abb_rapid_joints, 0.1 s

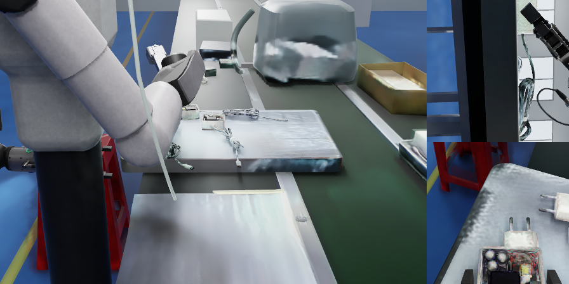R joints 32 -8 -79 -83 6 42 36, 148 328 59, -22 70 -68, 95 30 1, 69. L joints 68 8 20 -80 -100 -18 -79, 32 157 18, 100 -4 -4, 4 0 100, 59. Camera 236 -973 506, 4 93 -36, 100 -4 0
T_ROB_R: MoveAbsJ [31.7,-8.1,-79.4,-82.5,5.9,41.8,36.3], vmax, fine, tool0;
T_ROB_R: g_MoveTo 68.9;
T_ROB_L: MoveAbsJ [67.6,7.7,19.9,-80.0,-99.9,-17.8,-79.0], vmax, fine, tool0;
T_ROB_L: g_MoveTo 59.3;

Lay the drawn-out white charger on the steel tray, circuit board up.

T_ROB_R: MoveAbsJ [32.0,-7.2,-78.9,-84.5,6.1,43.2,36.7], vmax, fine, tool0;
T_ROB_R: g_MoveTo 70.4;
T_ROB_L: g_MoveTo 60.1;
